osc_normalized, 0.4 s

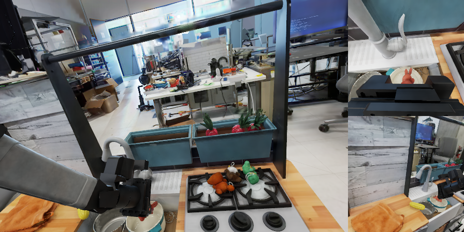R 552 -96 105, 65 -5 -76, -7 -100 0, 30. Camera 203 -352 573, 90 23 -38, 16 -97 -20

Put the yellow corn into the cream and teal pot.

[0.004, -0.001, 0.004, -0.001, -0.005, 0.001, -0.28]
